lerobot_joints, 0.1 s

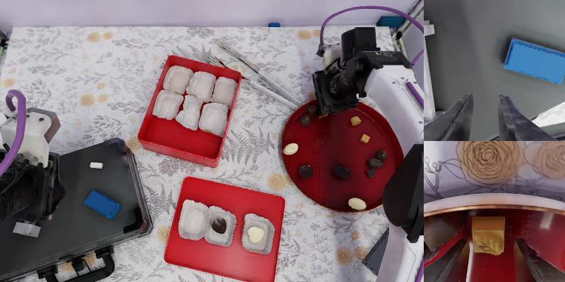R joints -1 135 112 -52 -3 -10, 489 -309 26, 27 6 -96, 17 -99 -1, 34. L joints -11 70 75 -64 2 4, 259 256 229, 51 -13 -85, -25 -97 -1, 17. Camera 146 -1 755, 34 -2 -94, -3 -100 1
{"right_j1.pos": -1.1, "right_j2.pos": 135.5, "right_j3.pos": 112.2, "right_j4.pos": -51.6, "right_j5.pos": -3.5, "right_j6.pos": -10.4, "right_grip.pos": 39, "left_j1.pos": -10.5, "left_j2.pos": 69.7, "left_j3.pos": 75.4, "left_j4.pos": -64.4, "left_j5.pos": 2.1, "left_j6.pos": 4.0, "left_grip.pos": 19}

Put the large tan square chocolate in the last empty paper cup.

{"right_j1.pos": -1.1, "right_j2.pos": 135.3, "right_j3.pos": 111.2, "right_j4.pos": -50.4, "right_j5.pos": -3.5, "right_j6.pos": -10.0, "right_grip.pos": 38, "left_j1.pos": -10.5, "left_j2.pos": 69.7, "left_j3.pos": 75.4, "left_j4.pos": -64.4, "left_j5.pos": 2.1, "left_j6.pos": 4.0, "left_grip.pos": 20}
